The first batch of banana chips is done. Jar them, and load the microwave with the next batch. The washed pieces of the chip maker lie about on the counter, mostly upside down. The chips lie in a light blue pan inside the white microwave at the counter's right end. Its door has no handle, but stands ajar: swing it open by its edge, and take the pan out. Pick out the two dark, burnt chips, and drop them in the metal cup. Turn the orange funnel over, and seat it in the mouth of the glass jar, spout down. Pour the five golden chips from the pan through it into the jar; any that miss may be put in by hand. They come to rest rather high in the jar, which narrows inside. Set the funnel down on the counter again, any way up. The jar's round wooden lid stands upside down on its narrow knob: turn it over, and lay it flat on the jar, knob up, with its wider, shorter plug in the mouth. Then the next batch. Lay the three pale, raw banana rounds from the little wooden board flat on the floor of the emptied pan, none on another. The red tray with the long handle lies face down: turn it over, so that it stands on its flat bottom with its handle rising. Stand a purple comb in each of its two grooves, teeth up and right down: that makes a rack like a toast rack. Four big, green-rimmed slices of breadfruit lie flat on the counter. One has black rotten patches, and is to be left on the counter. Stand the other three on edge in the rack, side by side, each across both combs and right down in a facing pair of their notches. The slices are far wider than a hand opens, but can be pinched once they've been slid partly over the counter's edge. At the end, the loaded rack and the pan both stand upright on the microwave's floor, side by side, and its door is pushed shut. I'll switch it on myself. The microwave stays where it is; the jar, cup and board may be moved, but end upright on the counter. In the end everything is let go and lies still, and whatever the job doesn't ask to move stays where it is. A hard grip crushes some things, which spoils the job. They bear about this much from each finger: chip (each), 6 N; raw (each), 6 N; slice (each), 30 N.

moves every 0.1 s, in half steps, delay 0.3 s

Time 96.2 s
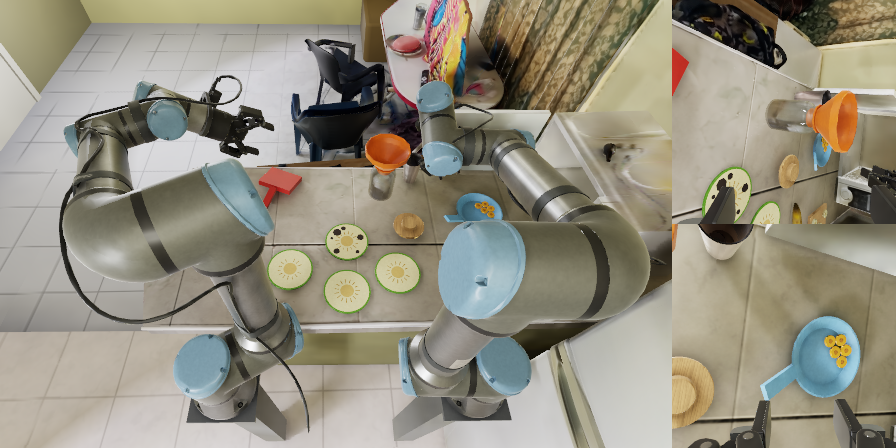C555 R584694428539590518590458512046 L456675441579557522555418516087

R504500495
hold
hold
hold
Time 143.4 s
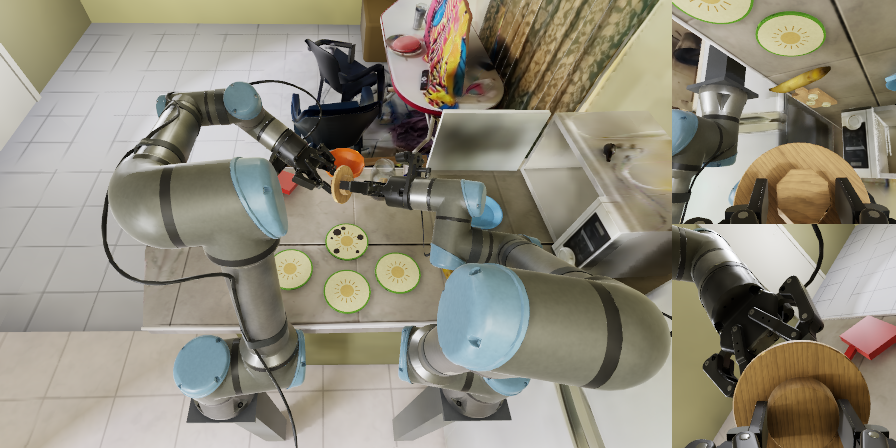C555 R507678405416534543554567552049 L503681407579543457546504589047

L500500500500500500460
L500500500500500500466
L500500500500500500466
L500500500499500498466
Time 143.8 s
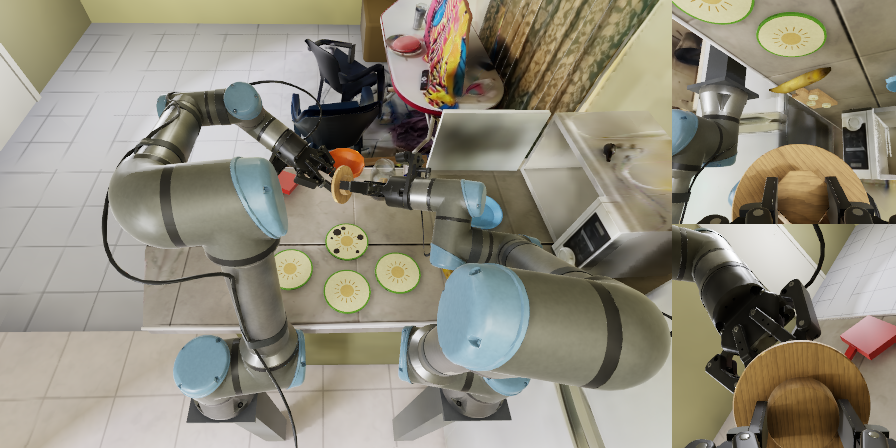C555 R507678405416534542554567552049 L503681407579543456546505589034

R500500500500502500517
R500500500500502500517
R500500500500500500517
R500500500500498500513
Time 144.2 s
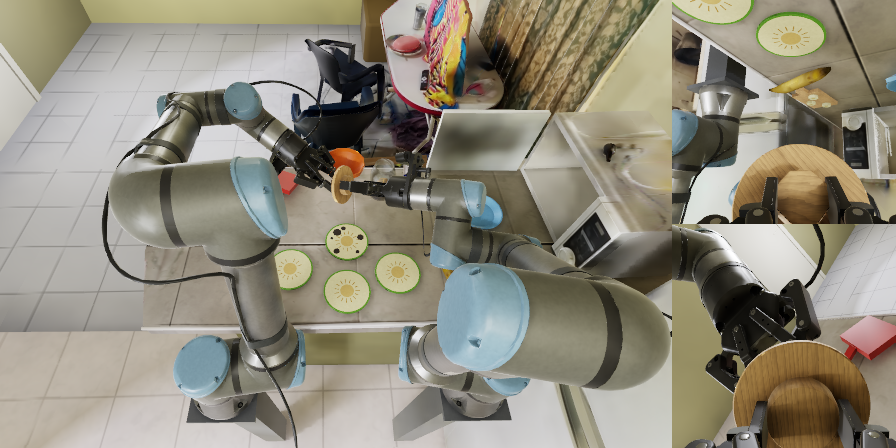C555 R507678405416534543554567552049 L503681407579542456546504589034

hold
hold
hold
hold
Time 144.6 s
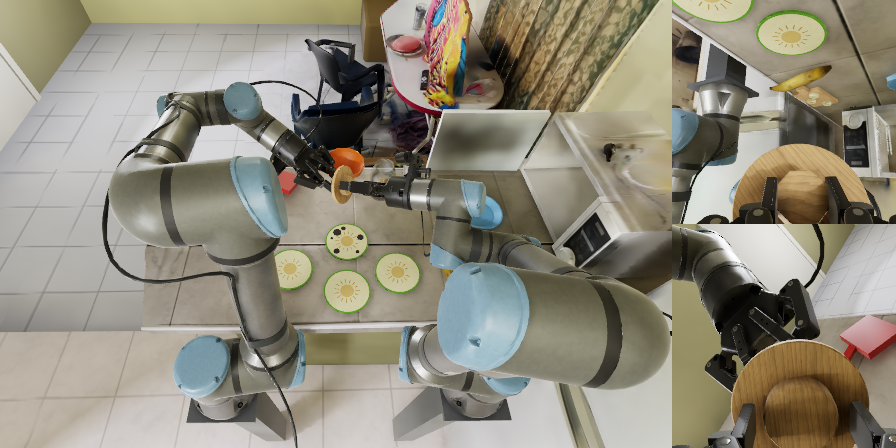C555 R507678405416535542554567552066 L503681407580542456546504588034

hold
R504500499
R512496496
R521492492
R528490487
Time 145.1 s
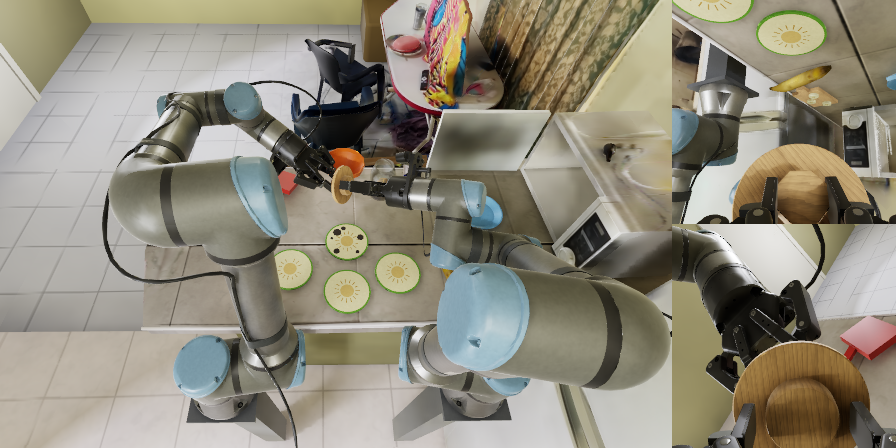C555 R508678405416534543554567552066 L503681407580542456546504588034

R533488484
R532486482
R529486482
R523490484
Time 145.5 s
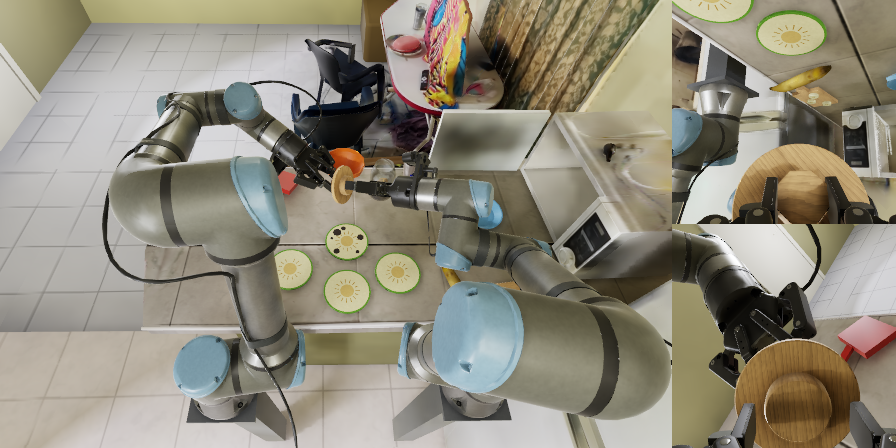C555 R511677404416535543554567552066 L503681407580542456546504588034

R515494489
R506496495
hold
hold
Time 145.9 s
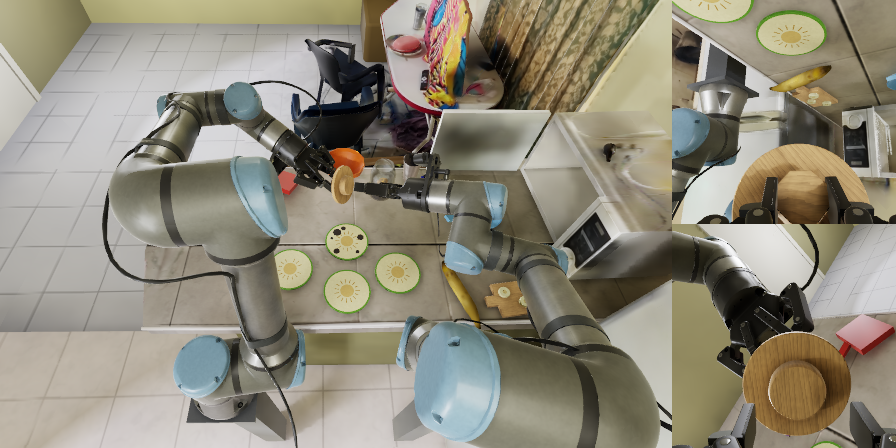C555 R517674401416535543554567552066 L503681407580542456546504588034

hold
hold
R505506504497504500500
R524526512489512495500
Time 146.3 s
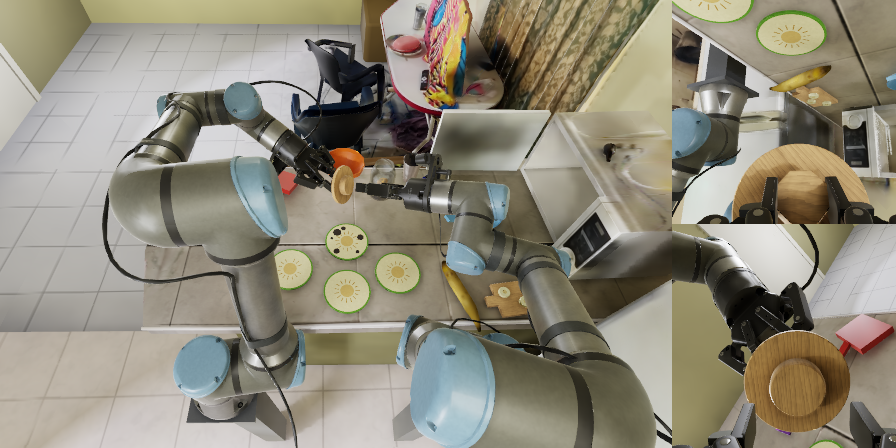C555 R517674400416534543554567552066 L503681407580542456546504588034

R551556523477522492500
R583584529462534488500
R611606531451546486500
R639622525442558485500
R663632514437568484500
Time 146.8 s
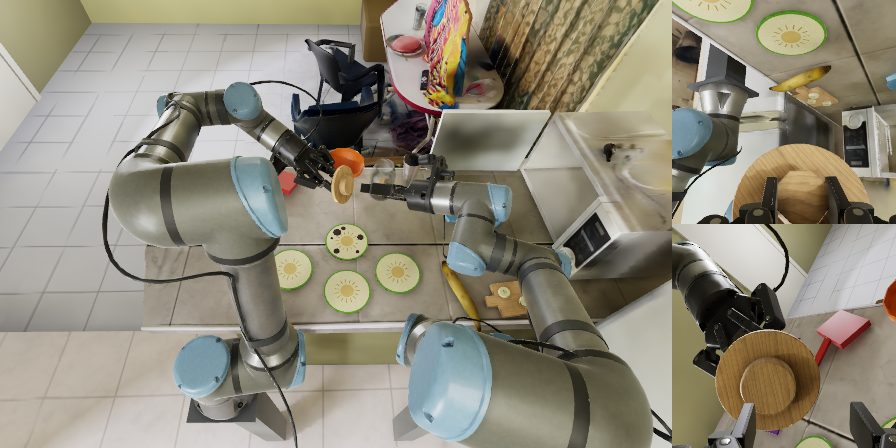C555 R523680403422541547560569540066 L503681407580542456546504588034

R682636497434576484500
R695636473432584485500
R702630448434590484500
R700616425437594484500
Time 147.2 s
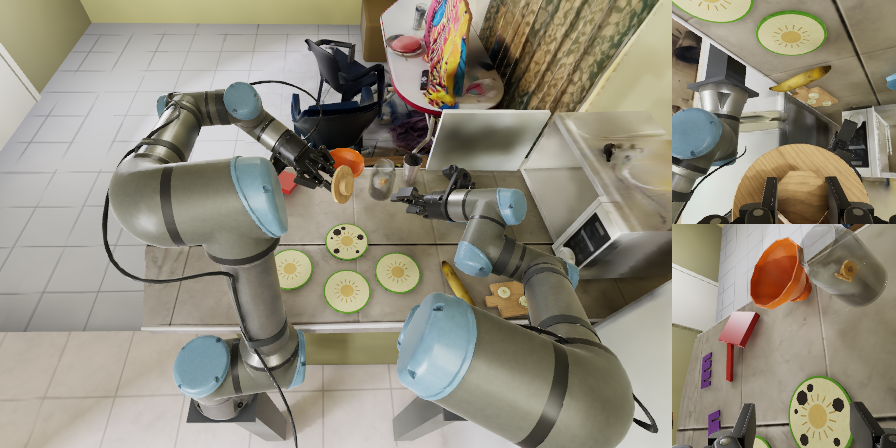C555 R549702407446566552573568489066 L503681407580542456546504588034

R692600404441594483500
R676584388446592483500
R656566378452586481500
R633550380457578482500
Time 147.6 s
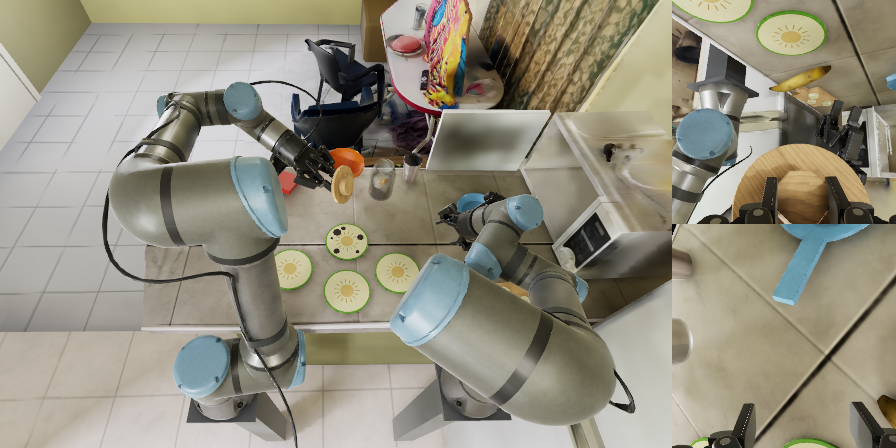C555 R586724397482590540553543427066 L503681407580542456546504588034

R610536386464568481500
R585524402471556484500
R558514424481542487500
R535508453487526492500
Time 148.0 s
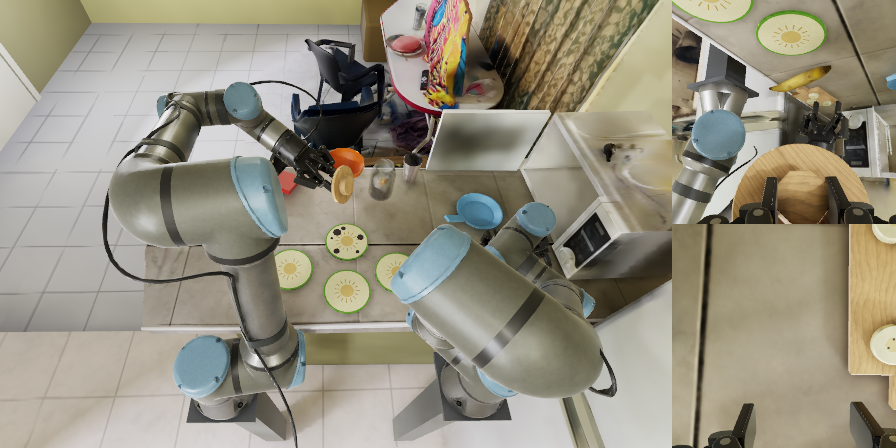C555 R612735378506598516514515402066 L503681407580542456546504588034

R514504478495512496500
R503502493
hold
hold
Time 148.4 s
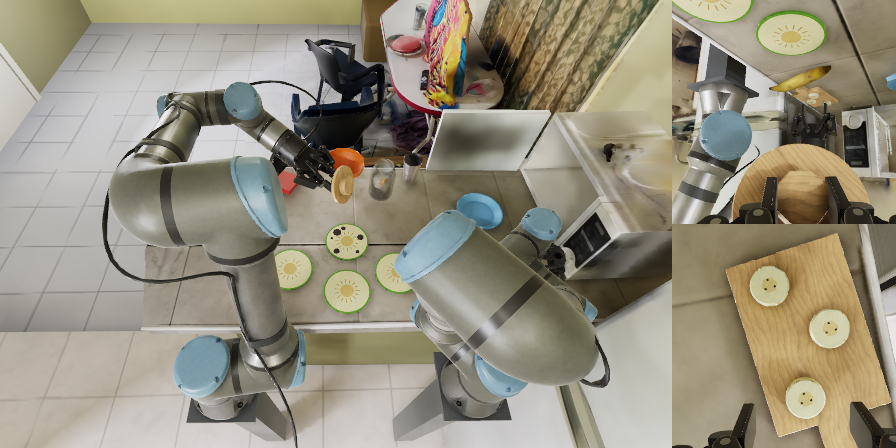C555 R624738363517598498485500401066 L503681407580542456546504588034

hold
L501502502503502500490
L502510506512504499490
L505520514522510496490
L508532521535514494490
L509540530546520492490
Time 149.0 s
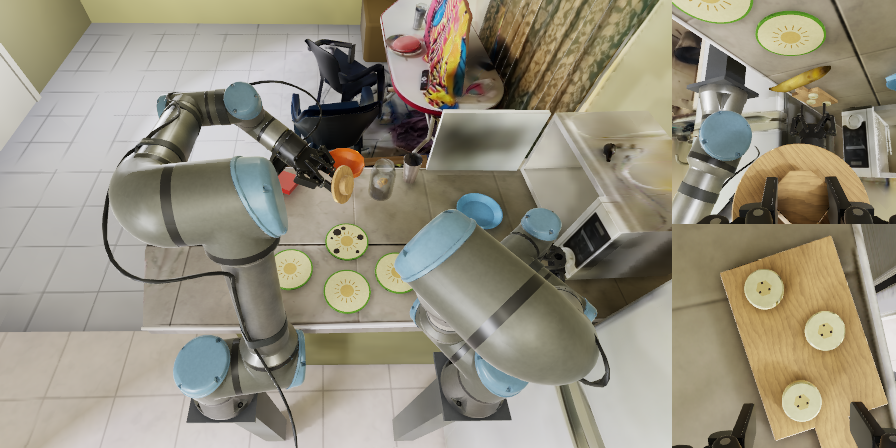C555 R624739363517598497484500401066 L503681407579542456547503588034

L511548536556524492490
L513552542562528490490
L518554549571532489490
L520554555576538489490
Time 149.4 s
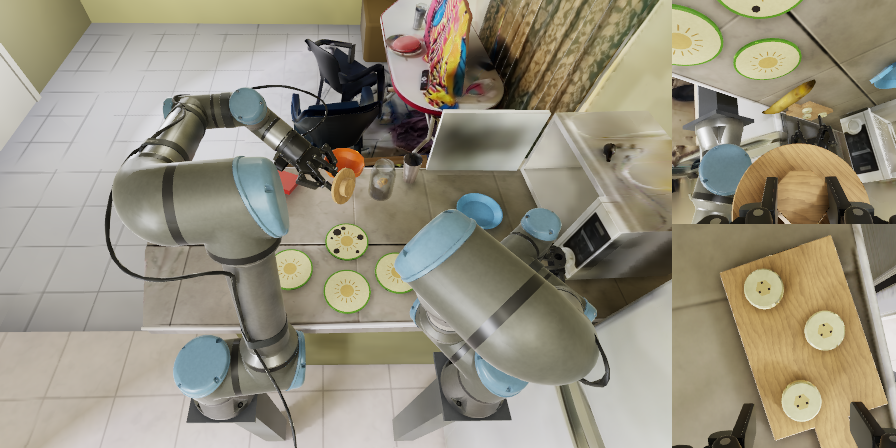C555 R624739363517598497484500401066 L504686411578548459553485583034

L523552560582542490490
L524548564585546491490
L527544565586548490490
L530538565587550494490
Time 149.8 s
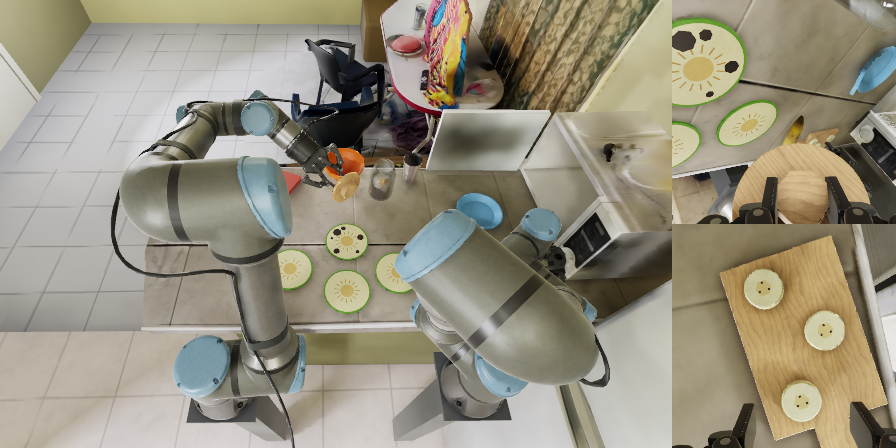C555 R624739363517598497484500401066 L507697422573561470567445551034

L534530564587550494490
L536522563586550497490
L535516559583550499490
L536508553581548503490
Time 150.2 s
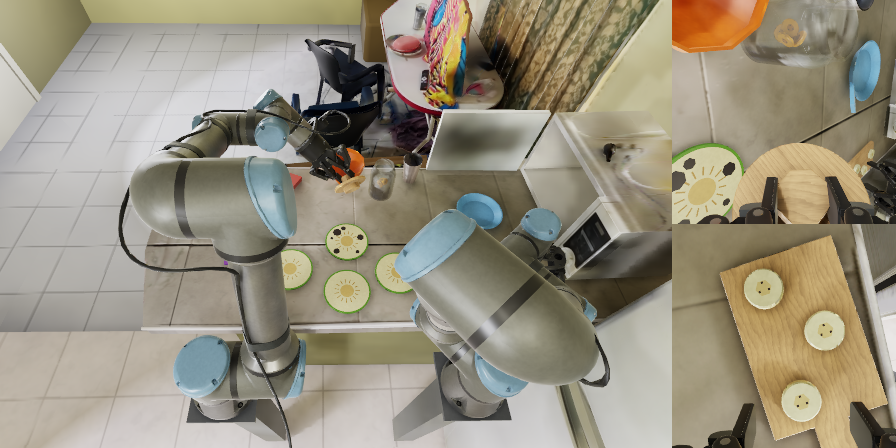C555 R624739363517598497484500401066 L512704434570570485570429493034

L535502549577548504490
L536498543572544505490
L532494538565540505490
L531492529558534505490
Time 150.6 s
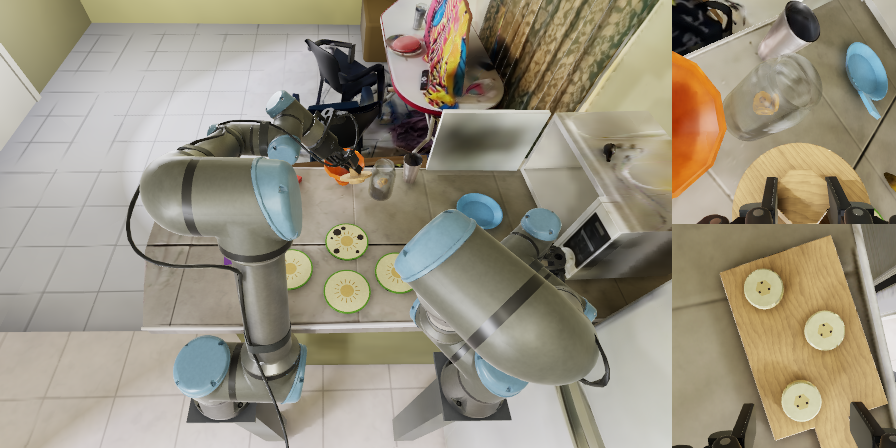C555 R624739363517598497484500401066 L519706445568574502559448437034

L526490523549530507490
L522492516541524505490
L515492511530516503490
L509496506517510503490
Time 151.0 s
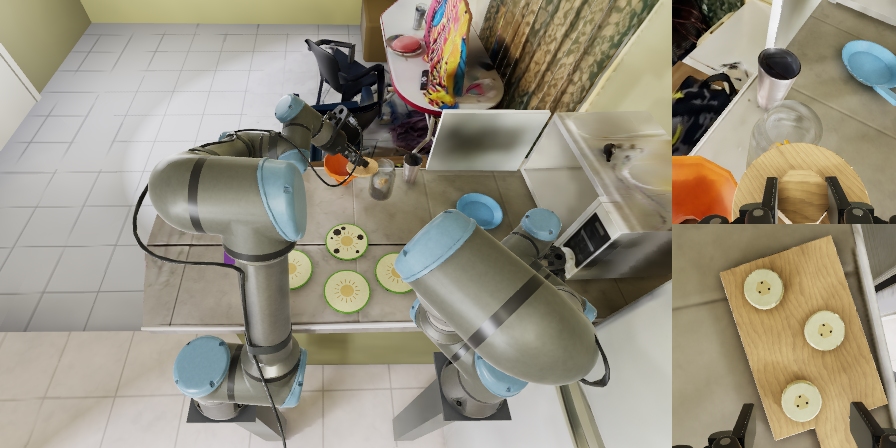C555 R624739363517598497484500401066 L524705453568572516540482410034

L506500501507504503490
hold
hold
hold
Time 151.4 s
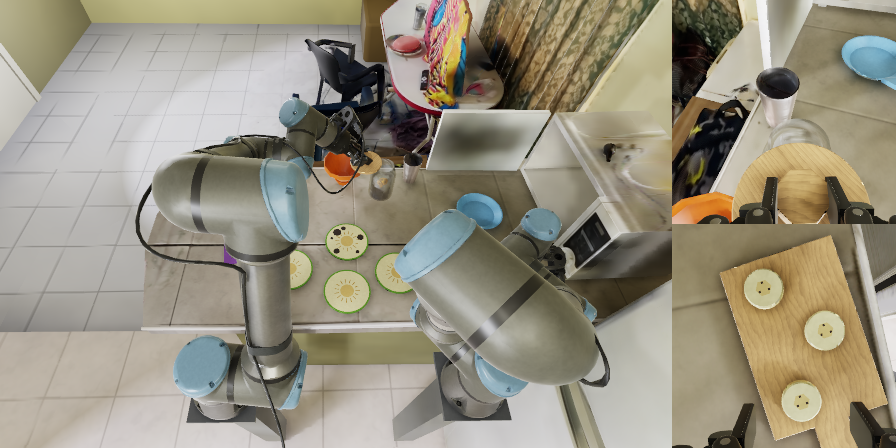C555 R624739363517598497484500401066 L527704455568570522532499405034

hold
R500500500500500500476 L513502501
R500500500500500500476 L524502505
R500500500500500500477 L533500508
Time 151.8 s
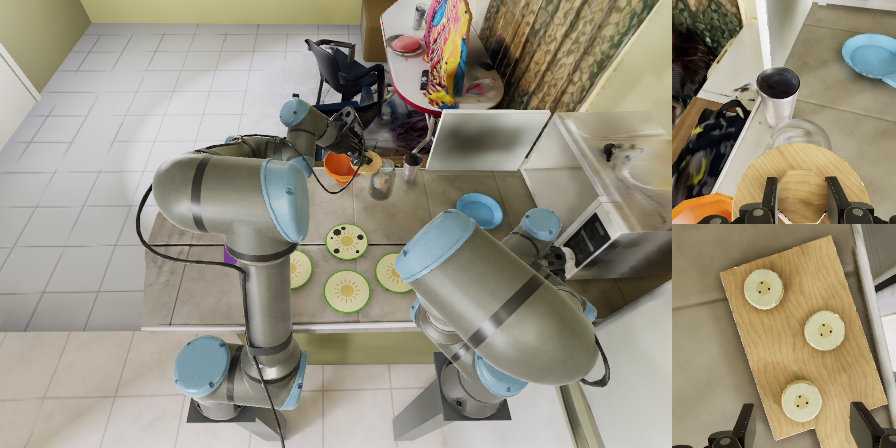C555 R624739363517598497484500401066 L527704455567571522531500405034

R500500500500500500492 L533500511
L531500509
L530500511
L527498507
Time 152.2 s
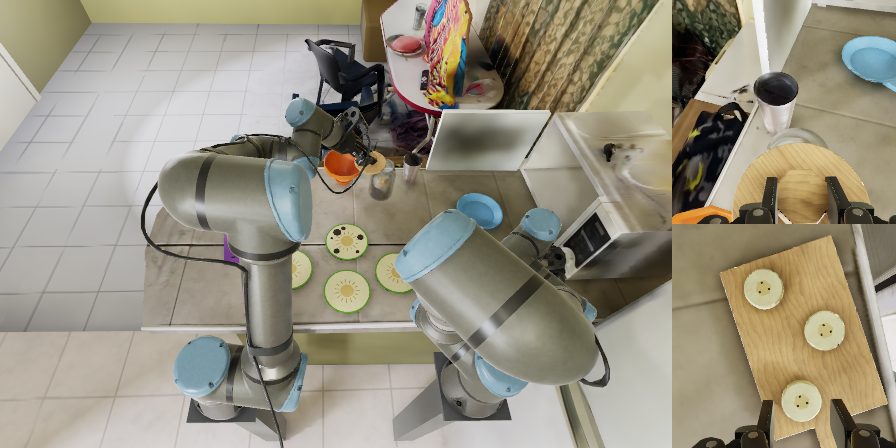C555 R624739363517598497484500401041 L531704455567571522531500405034

L526498509
L520500508
L517502507
L516504506
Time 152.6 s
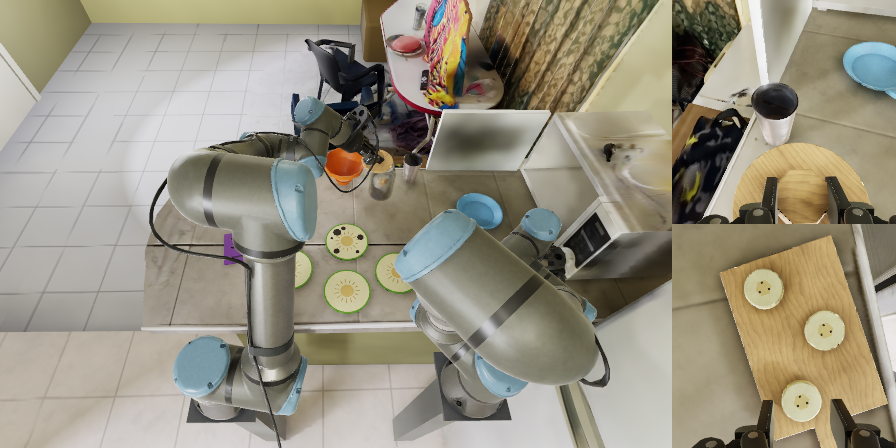C555 R624739363517598497484500401041 L536704457567571522531500405034

L515506504
L514506505
L512504503
L512504506
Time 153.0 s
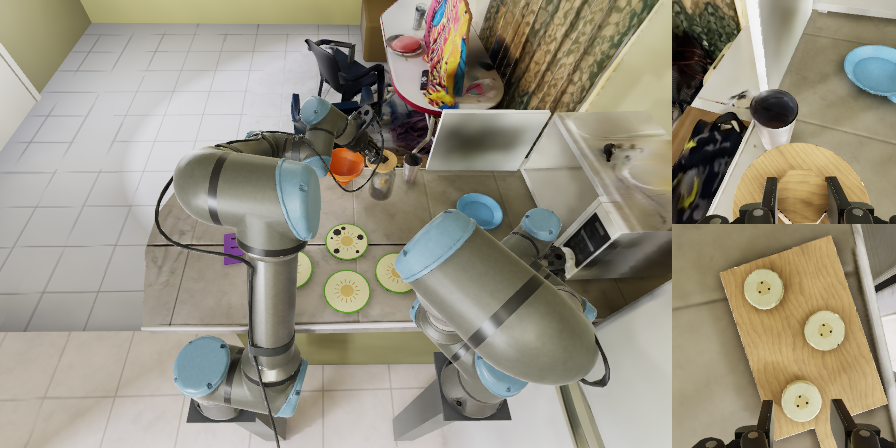C555 R624739363517598497484500401041 L540705458567571522531500405034

L511504505
L509502506
L507500503
L503502500
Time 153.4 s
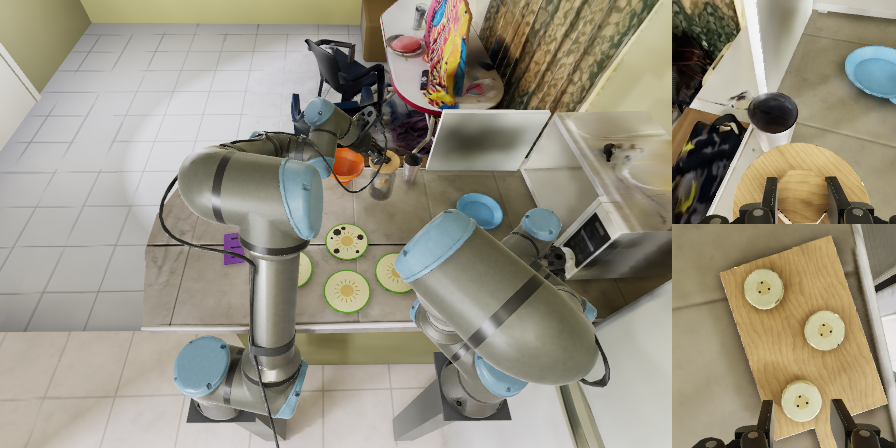C555 R624739363517598497484500401041 L542706459567571522531500405034

L500506500
L500508500
L500506500
L500506500
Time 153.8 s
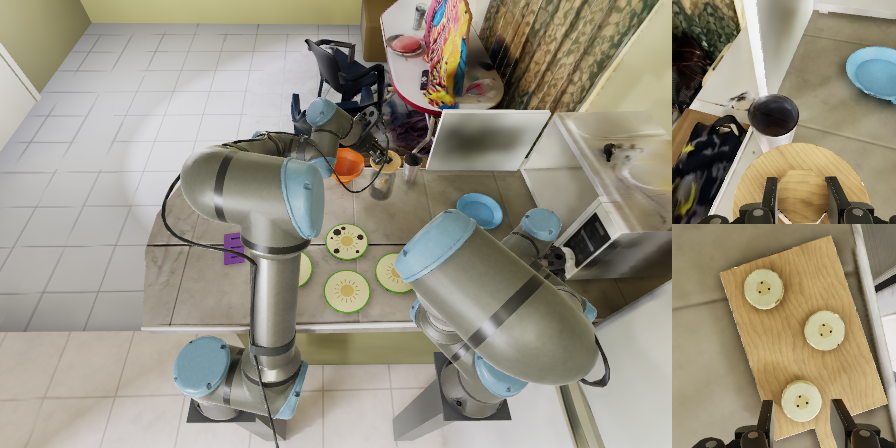C555 R624739363517598497484500401041 L543707459567571522531500405034

L500506500
L500504500
L500504500
L500504500
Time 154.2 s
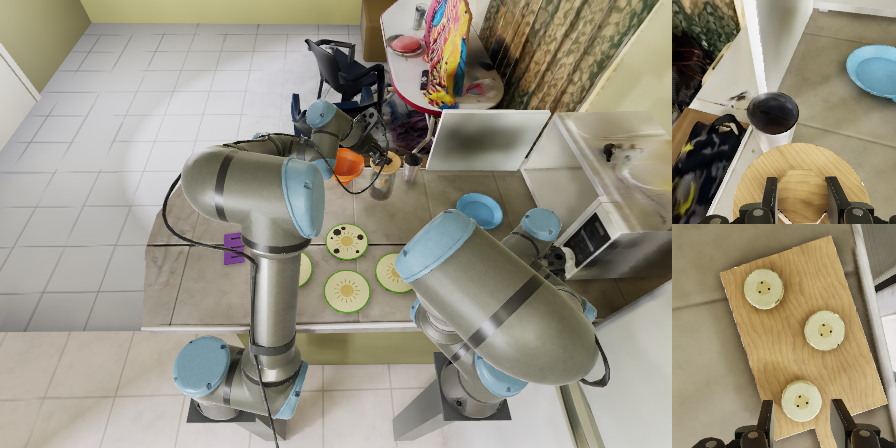C555 R624739363517598497484500401041 L543708459567571522531500405034

L500506500
L500506500
L500506500
L500506500
